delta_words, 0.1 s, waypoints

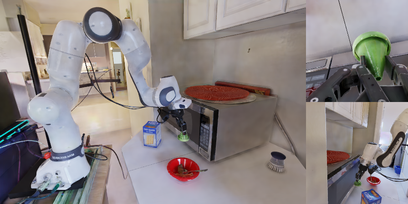R 164 415 804, 27 96 7, -18 -2 98, 35. Camera 537, -1 27 96, 100 4 0

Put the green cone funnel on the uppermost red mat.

R left 31 up 68 near 19 tipnear 1 ccw 4 close 35
